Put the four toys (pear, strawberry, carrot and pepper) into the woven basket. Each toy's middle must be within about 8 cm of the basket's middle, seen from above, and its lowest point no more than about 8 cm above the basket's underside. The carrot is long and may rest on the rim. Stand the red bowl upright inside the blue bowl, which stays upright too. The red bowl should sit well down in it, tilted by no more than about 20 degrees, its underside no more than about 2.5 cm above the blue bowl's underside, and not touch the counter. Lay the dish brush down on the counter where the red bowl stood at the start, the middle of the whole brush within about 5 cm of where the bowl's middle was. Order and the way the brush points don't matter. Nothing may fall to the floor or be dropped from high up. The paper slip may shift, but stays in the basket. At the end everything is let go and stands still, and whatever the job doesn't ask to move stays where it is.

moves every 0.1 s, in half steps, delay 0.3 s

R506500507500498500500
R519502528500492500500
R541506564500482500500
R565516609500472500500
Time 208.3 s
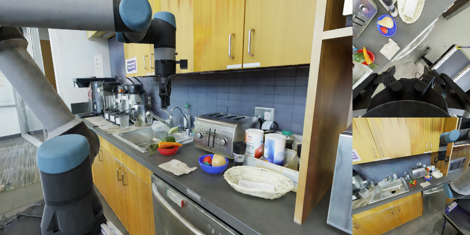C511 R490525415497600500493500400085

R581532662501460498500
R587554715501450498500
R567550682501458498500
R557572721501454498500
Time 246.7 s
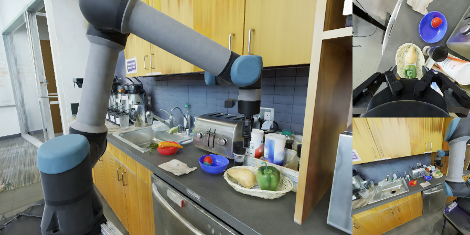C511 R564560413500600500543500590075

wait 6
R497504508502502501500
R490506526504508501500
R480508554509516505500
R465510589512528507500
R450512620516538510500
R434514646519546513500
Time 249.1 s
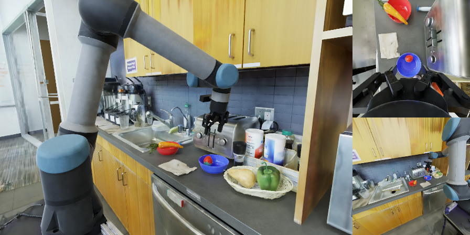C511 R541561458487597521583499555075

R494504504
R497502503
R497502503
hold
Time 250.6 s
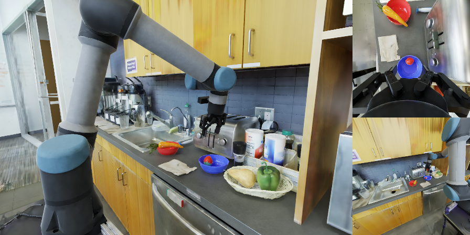C511 R539564460487597521584499554075

R497548501496496492500
R497548501496496492495
R497548501496496492500
R497548501496496492500
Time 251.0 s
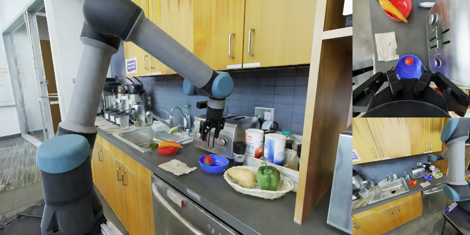C511 R539570460490597520583498555067

R497548501496496492500
R496548501496496492495
R496548501496496492495
R496548501496496492492
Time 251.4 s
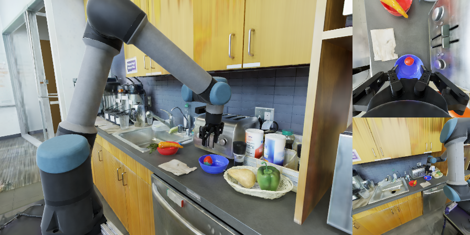C511 R539576460492598518582496557064

R497548501496496492492
R497548501496496492492
R497550501496496492494
R497548501496496492495
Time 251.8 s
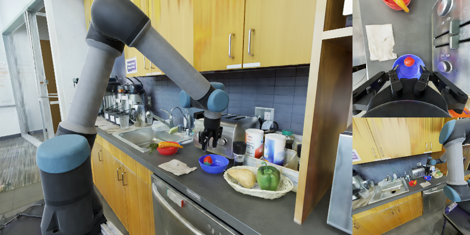C511 R538581460495598517581494558060

R497548501498498495500
R499548504
R499548504
R499548504
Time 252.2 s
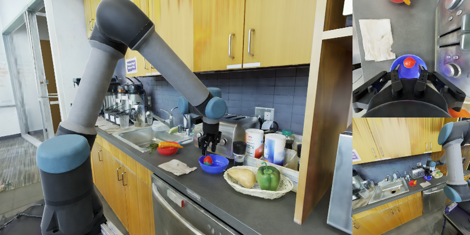C511 R538587461498599516580492559053

R498548506
R501544504
R501538504
R501532504
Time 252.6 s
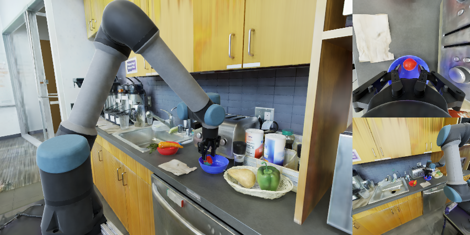C511 R538593461499599515580492560052

R501526503
R499518502498500499460
R500512500498500499460
R500506500498500499460
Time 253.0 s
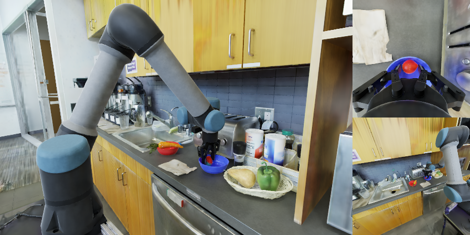C511 R538598462499599515580492560052

hold
R500500500500500500460
R498496499500500500460
R498496499500500500460
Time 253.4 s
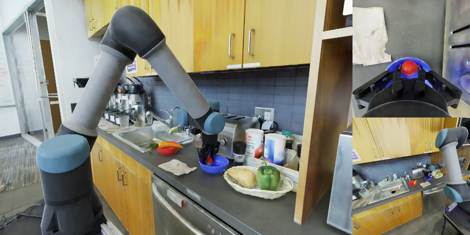C511 R538599462499599515580492560041

R499496497500500500460
hold
hold
hold
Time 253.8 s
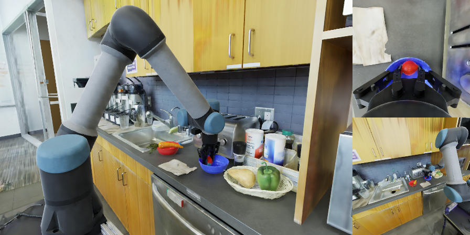C511 R537599462499599515580492560040

R500496500
R500484500
R500474500
R501462498
R501456498
R501452498
R499450497
R498450495
R496448492
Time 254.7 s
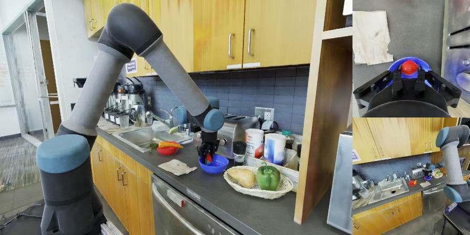C511 R537596462499599515580492560040

R495450490
R491450488
R490452488
R488452487
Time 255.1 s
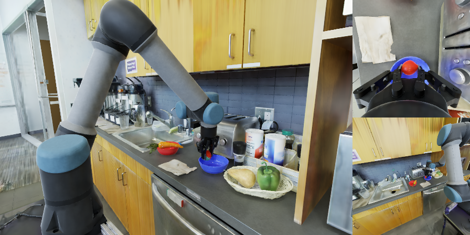C511 R536590461499599515580492560040

R488454485
R487454484
R487454484
R487454484
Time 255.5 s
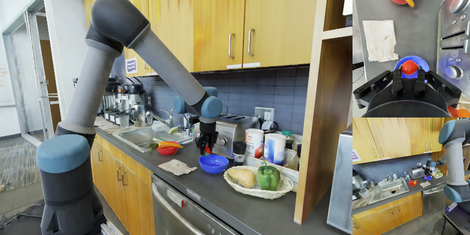C511 R535585460499599515580492560040

R487454484
R487456484
R487456484
R487456484
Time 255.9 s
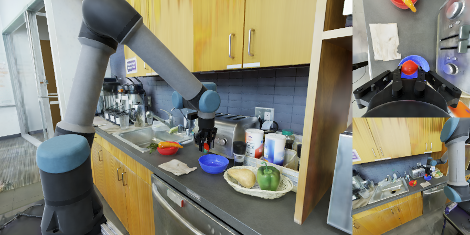C511 R533580458499599515580492560040

R485456484
R485454484
R485454484
R485454484
